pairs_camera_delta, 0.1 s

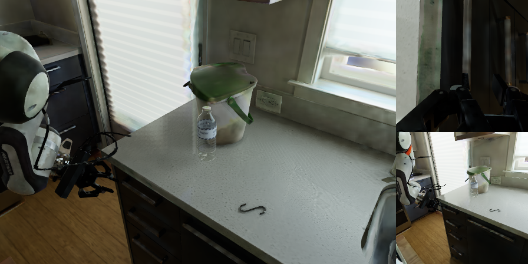R -283 176 990, 73 41 55, -44 89 -7, 31. Camera 638, 0 -84 -55

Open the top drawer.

position x=+2 y=-2 z=+1 rotation rx=+0.4 ry=+0.4 rz=-0.4 grip=+1
